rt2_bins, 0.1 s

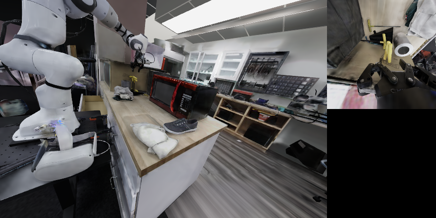R 393 -560 272, 44 -3 -90, -11 99 -9, 67. Camera -663 -128 317, 69 -62 -36, -60 -78 19

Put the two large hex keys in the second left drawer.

0 131 128 121 128 128 128 59
